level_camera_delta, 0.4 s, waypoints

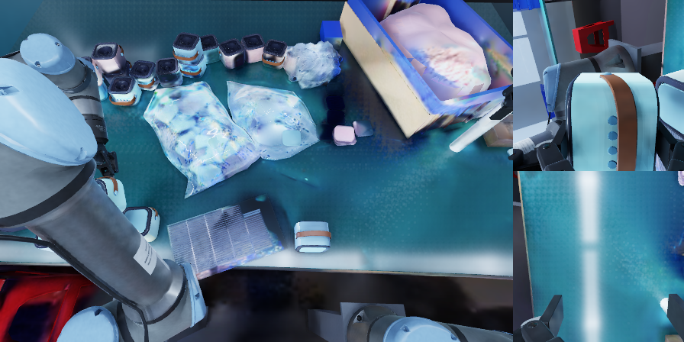R 485 433 287, 0 100 0, 3 0 100, 88. L -383 576 242, 22 35 -91, 10 92 38, 71. Camera 766, -1 89 45, 100 1 0

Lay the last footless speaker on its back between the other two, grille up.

R500500500500500500500 L436589451511521521474
